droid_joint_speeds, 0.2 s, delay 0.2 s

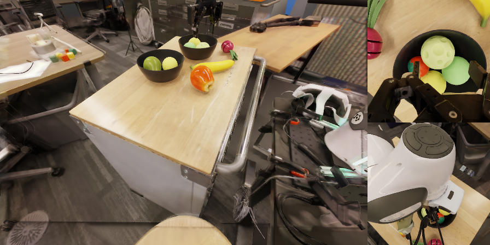R joints 2 14 -21 -111 7 124 10, 574 -190 98, 0 0 -100, 56 83 0, 74. Camera 370 446 305, 29 -61 -74, -91 -41 -2

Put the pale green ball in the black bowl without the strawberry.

[-0.05, 0.16, 0.04, -0.10, 0.09, 0.23, -0.25, 0.15]
